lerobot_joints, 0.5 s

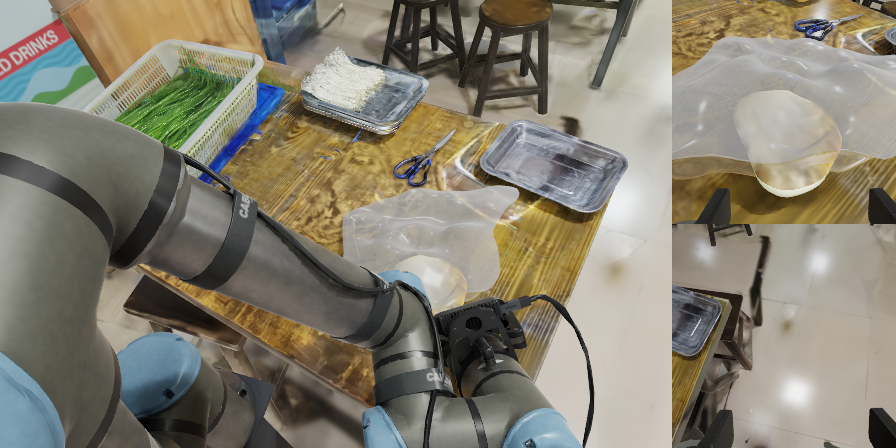R joints -73 -54 -110 -79 83 15, 374 -430 437, 49 0 -87, 1 -100 0, 88. L joints -157 -103 -132 -38 140 -102, 229 28 87, 70 34 -63, 51 -86 10, 88. Camera -101 0 768, 54 31 -79, 31 -94 -15
{"right_j1.pos": -72.8, "right_j2.pos": -54.5, "right_j3.pos": -110.0, "right_j4.pos": -78.7, "right_j5.pos": 83.1, "right_j6.pos": 14.6, "right_grip.pos": 100, "left_j1.pos": -156.5, "left_j2.pos": -103.4, "left_j3.pos": -132.4, "left_j4.pos": -38.3, "left_j5.pos": 139.7, "left_j6.pos": -102.0, "left_grip.pos": 100}

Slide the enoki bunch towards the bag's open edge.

{"right_j1.pos": -72.8, "right_j2.pos": -54.5, "right_j3.pos": -110.0, "right_j4.pos": -78.7, "right_j5.pos": 83.1, "right_j6.pos": 14.6, "right_grip.pos": 100, "left_j1.pos": -154.8, "left_j2.pos": -105.4, "left_j3.pos": -133.6, "left_j4.pos": -33.2, "left_j5.pos": 139.8, "left_j6.pos": -99.4, "left_grip.pos": 100}
